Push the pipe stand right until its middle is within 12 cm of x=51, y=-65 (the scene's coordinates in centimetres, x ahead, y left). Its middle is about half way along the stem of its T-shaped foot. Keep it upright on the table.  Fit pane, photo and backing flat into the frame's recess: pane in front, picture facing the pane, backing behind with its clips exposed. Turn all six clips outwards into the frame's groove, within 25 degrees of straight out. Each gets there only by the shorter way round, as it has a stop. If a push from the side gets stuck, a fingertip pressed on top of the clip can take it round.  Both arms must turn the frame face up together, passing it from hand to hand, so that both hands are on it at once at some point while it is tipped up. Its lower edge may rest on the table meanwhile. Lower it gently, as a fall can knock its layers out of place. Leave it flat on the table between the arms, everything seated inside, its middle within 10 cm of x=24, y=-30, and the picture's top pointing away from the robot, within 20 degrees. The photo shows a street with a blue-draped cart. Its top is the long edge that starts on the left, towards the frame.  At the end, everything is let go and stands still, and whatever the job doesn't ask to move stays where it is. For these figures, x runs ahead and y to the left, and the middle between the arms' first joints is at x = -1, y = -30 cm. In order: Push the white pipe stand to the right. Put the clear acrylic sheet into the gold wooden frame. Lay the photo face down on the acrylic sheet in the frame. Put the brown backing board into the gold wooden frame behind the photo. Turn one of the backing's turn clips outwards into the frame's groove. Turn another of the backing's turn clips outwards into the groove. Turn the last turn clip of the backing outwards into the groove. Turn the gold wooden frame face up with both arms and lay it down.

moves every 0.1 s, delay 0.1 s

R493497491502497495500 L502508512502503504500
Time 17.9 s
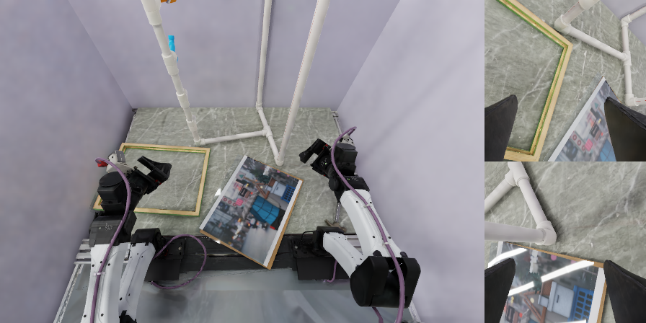C559 R573678360496556583585545473088 L435661340507537593575437519089

R486494481503493490500 L504516525504507508500
R483493476504492488500 L504520532506509510500
R483492473505491484495 L506517539509511513495
R486496472504492482495 L507509542514513514495
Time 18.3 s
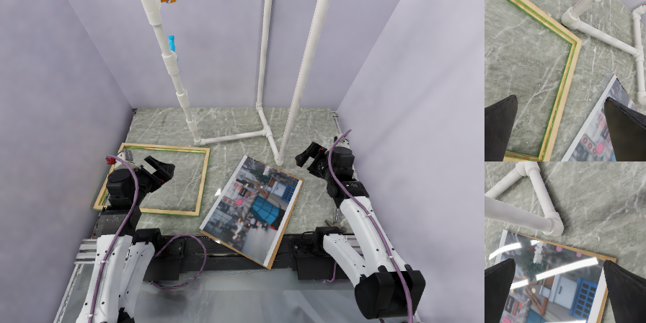C559 R569676357493553584588543480088 L435669344508540591578440520089

R489501474502493482500 L508501541517513514500
R490501473502494481500 L509500543518514514500
R491500473503495481500 L510498545519515515500
R492501475503495481500 L511495543519514514500
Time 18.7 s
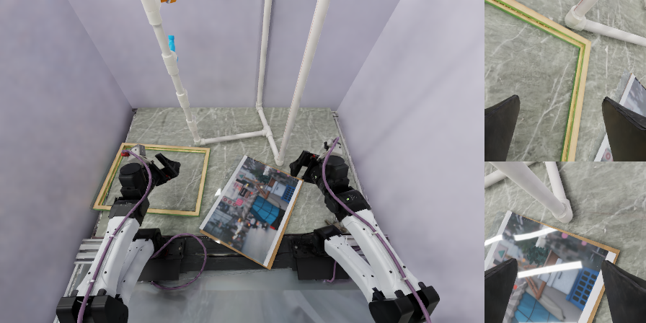C559 R561673348489548587595530495084 L436679355513539591586450509084

R493501475503495481494 L512496544519515514495
R495501476504497480494 L513495544520515515495
R495500477504498480495 L512490542521514514500
R494499477505498480500 L513492544521515514500
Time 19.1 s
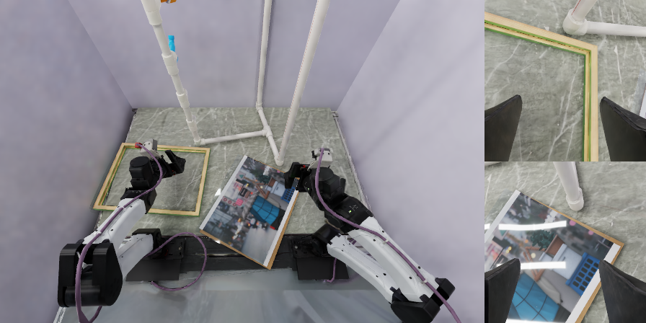C559 R554672339484546587598516509078 L438688366519537591591460497080

R496494478507499481500 L513492545521515514500
R498491482507501484500 L513490543520514514500
R495487482508501485495 L515486547521515514500
R496485484509502486495 L516476551523515514500
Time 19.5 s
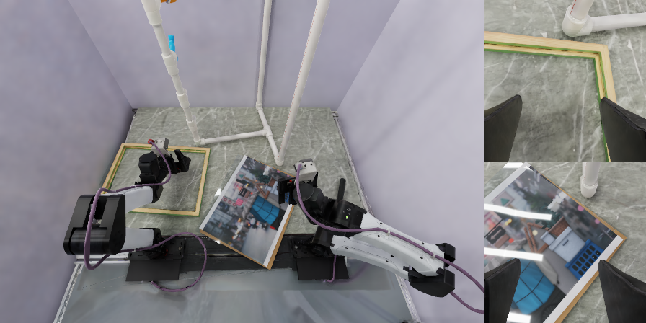C559 R548674330481546587597497523077 L441697375526536589594470485079

R495486485510502487500 L515475551523515513500
R501487492508503491500 L513476538519511510500
R504487495508505493500 L513477531517510508500
R504486497508504495500 L513477528516509507500
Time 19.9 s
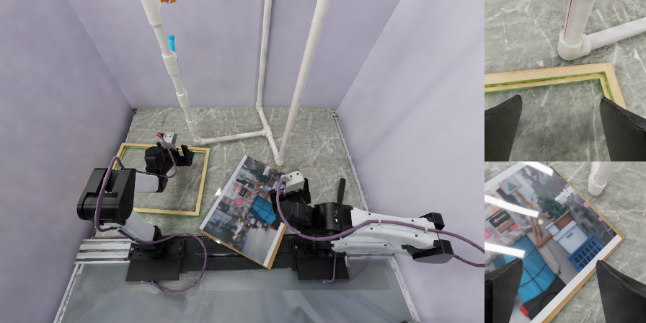C559 R543674324482545587594482529073 L443699386532530590594482473079

R500485495508502495500 L513479528515509507500
R499486495507501496500 L512482526513508506500
R500488498506502496500 L511482522511507506500
R501487499506503497500 L510481520511507505500
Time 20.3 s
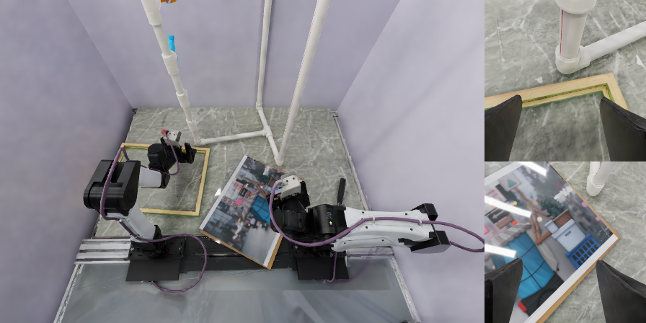C559 R542673321482544588593477530073 L445699391535527589594488467079

R501487499506502498500 L510481519510506505500
R500486499507502498500 L510484518510506504500
R501486499507501498500 L510485517509506504500
R501486501506502498500 L509485515509506503500
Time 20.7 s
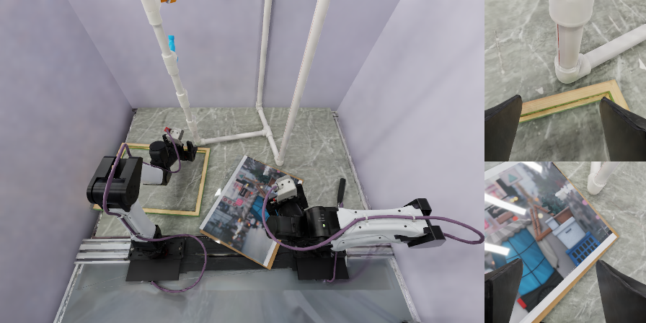C559 R541673319483544588591472531073 L446699395537526589593493463079

R503486503506502499500 L508483513508505502500
R504486504506503500500 L507481511508504502500
R504486504506502501500 L506481510508503501500
R503486504506502501500 L506482510508503501500
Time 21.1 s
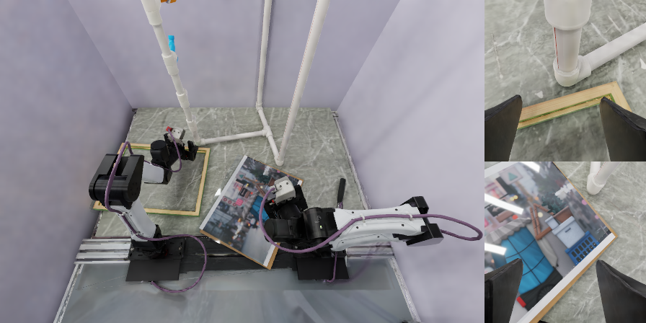C559 R541673319484543589590471531073 L447700396538526589592494462079

R503487504505502501500 L506482509507503501500
R502488504505502501500 L506484509507503501500
R502492503503502500500 L504489505505502500500
R502496502 L502495502
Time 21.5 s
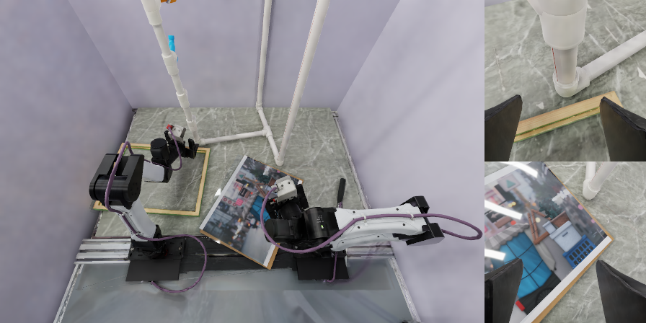C559 R541671320485540590591471529073 L448696398540521589591497459079

hold
L500502499
L499503499
L499502499
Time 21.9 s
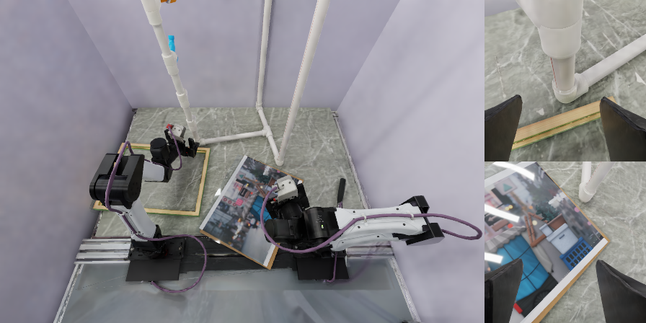C559 R541670320486539591591470527073 L448694399541519589591498458079

L499502499
L499502499
L499502499
L499502499
L499502499
L499502499
L499502499
L499502499
L499502499
L499502499
L500502499
L500502499
L500502499
R488501489502495494494 L505504511499500500481
R478501478504491488494 L511506524499500500481
R479500479504491488495 L511505524499500500486
R480500477506492486500 L514502530500499500484
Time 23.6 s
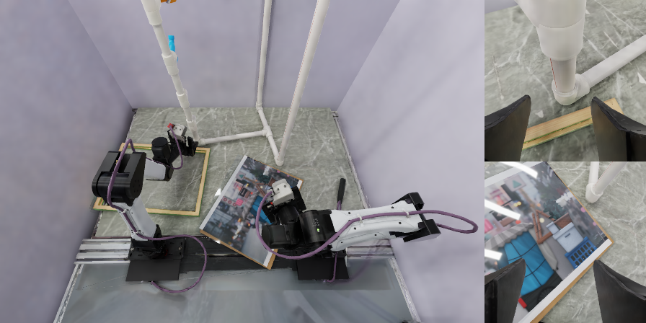C559 R537670316481540590587465534068 L450697401542520589591498458061

R484498479508493485500 L514501531500499500484
R488492483507494490500 L511499528501498500488
R483494480508492487494 L507500518500498500460
R484495480509491486494 L502499507500498500460
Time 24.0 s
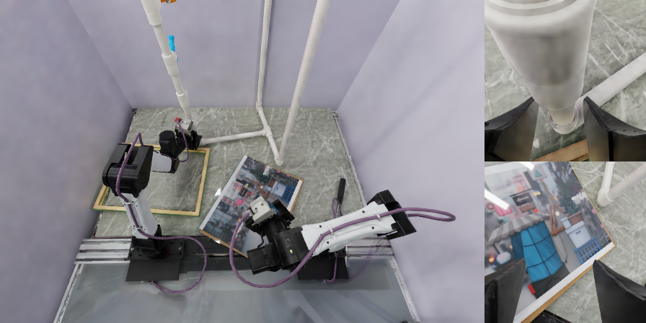C559 R529672308479540589578451540066 L454698409542520588590498457040

R487494484508492488500 L501496504500498500467
R483496480509490486500 L512496507501499500476
R482496480510490484500 L523496509501500501476
R485494483509491487500 L524496509501500501476
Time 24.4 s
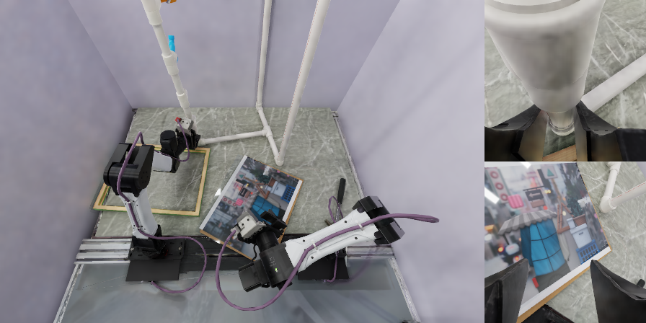C559 R523672301476539589567440544062 L454698410542521589591496458025

R485496483509491486494 L536496510
R489496487509491486494 L544496510
R486495485509490484500 L552496511
R489496487508491486500 L545496509
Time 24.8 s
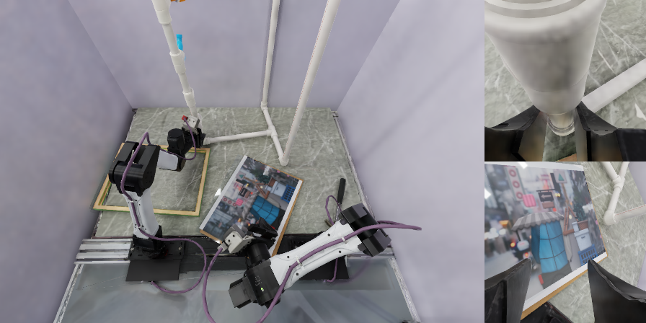C559 R517673295473538589557432546056 L462698412540522589591496460025

R489497487508491486500 L547496506
R489497486508491485500 L547496505
R485499483509490483500 L551496506502502502490
R489499486508491485500 L545496505502502502490
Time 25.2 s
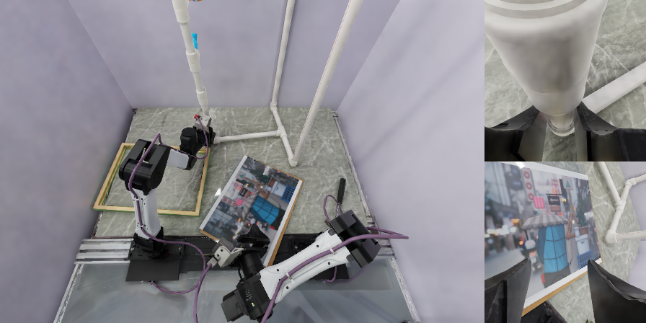C559 R512673290470537588546425548056 L473699414540522589592496460025

R490502487508491485495 L548496503502502502490
R490503487508491484495 L549496501502502502490
R486506483508490483500 L554496502502503502490
R489505486507491486500 L547496501502503502490
